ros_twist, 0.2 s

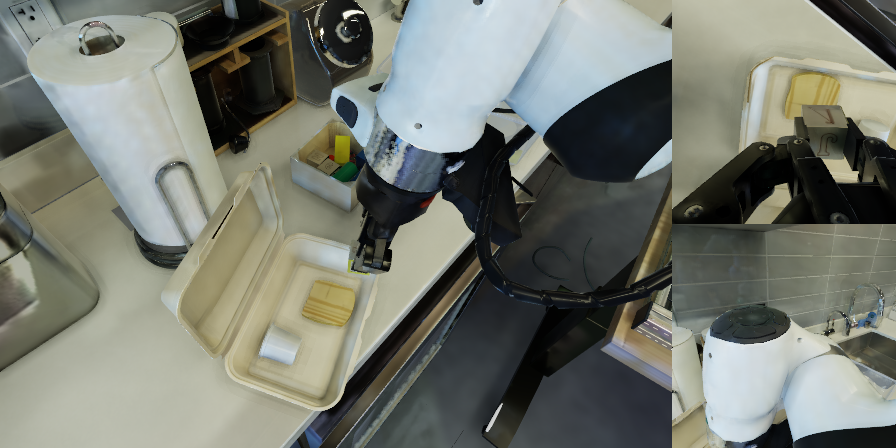R 426 501 138, 16 10 -98, -50 87 1, 30. Camera 284 728 555, 38 -46 -80, -78 -63 0

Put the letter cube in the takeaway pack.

twist: {linear: {x: -0.034, y: 0.185, z: -0.109}, angular: {x: -0.02, y: 0.01, z: -0.34}}
gripper: {position: 0.000}
